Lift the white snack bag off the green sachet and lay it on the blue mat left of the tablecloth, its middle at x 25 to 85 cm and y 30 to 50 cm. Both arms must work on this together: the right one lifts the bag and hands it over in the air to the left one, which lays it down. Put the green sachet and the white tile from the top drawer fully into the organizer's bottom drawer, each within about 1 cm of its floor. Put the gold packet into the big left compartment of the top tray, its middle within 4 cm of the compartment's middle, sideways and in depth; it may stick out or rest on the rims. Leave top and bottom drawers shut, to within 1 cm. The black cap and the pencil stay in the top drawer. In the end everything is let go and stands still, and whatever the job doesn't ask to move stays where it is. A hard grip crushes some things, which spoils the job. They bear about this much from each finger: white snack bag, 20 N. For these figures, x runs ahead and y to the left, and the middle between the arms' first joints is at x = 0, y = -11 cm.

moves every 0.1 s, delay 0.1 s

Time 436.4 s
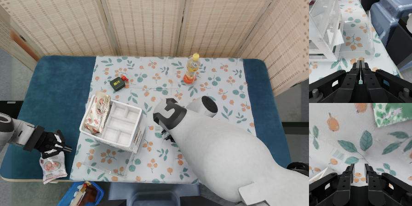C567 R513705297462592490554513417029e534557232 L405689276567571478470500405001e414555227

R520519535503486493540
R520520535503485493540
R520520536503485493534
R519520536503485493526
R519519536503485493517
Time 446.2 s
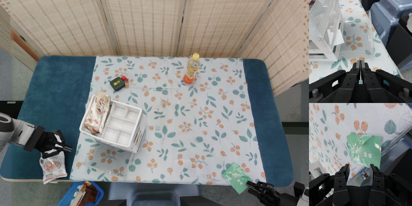C567 R600701238442570542538569438040e580552221 L405689276567571479470500405001e414555227

R506505483514505498500
R505505484514505499500
R508506486510504498500
R510506487508504498500
R511506489508504498500
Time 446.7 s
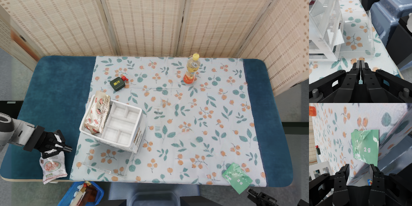C567 R599701232444560557533579449040e587556225 L405689276567571479470500405001e414555227

R510505489508504499500
R510505488509504499500
R510506487509504499500
R510506488508504498500
R510507491505503498500
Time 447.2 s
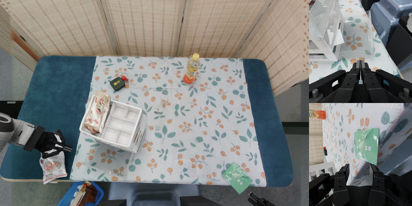C567 R599700229446552566530585458040e594560228 L405689276567571479470500405001e414555227

R510507494502502498500
R510507497
R510506499
R509506499
R509506498
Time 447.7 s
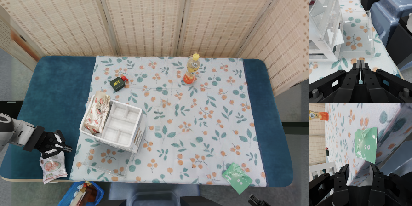C567 R599700228447551567530586459040e597562228 L405689276567571479470500405001e414555227

R507505497
R505504497
R503502498
hold
hold
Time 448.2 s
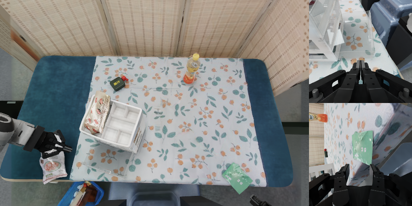C567 R601702227448552568531586459040e599564229 L405689276567571479470500405001e414555227

hold
hold
R495509503502501501500
R491518506504502502500
R487527506505502503500
R484533504505502504500
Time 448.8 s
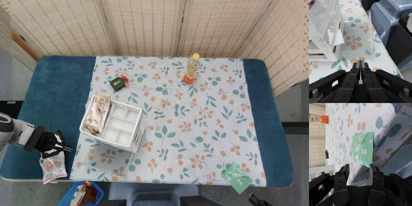C567 R600704229449550570530587461040e602566230 L405689276567571479470500405001e414555227

R486532503504501505500
R488529505504500505500e535538506
R490520508503499504500e522523502
R491512513502499502500
R492504514
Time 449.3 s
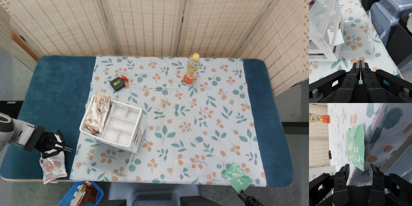C567 R594714233447542574524591466040e613578234 L405689276567571479470500405001e414555227

R493499514
R495494508500499500490
R497490503500499500490e493486490
R498484500501500500477e491481485
R499478498502500501484
